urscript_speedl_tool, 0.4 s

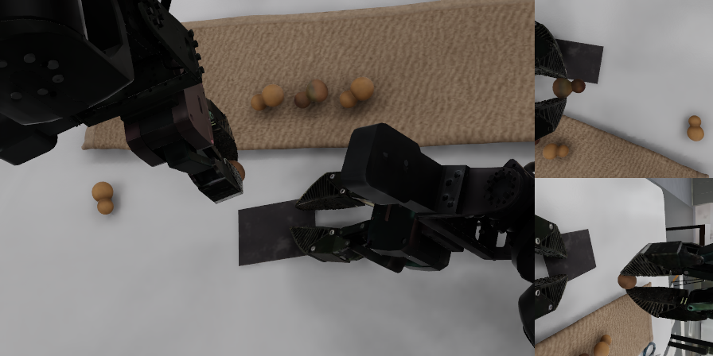R -258 700 290, -87 41 27, 29 0 96, 20. L -303 635 323, -4 100 3, -19 -4 98, 23. Camera 710, -36 84 41, 92 39 0

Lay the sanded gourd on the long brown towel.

speedl(in_tool([0.000, 0.000, 0.000, 0.00, 0.00, 0.00]), a=5) # right
rq_move(204) # right
speedl(in_tool([0.004, 0.134, 0.003, -0.05, -0.04, -0.01]), a=5) # left
rq_move(255) # left
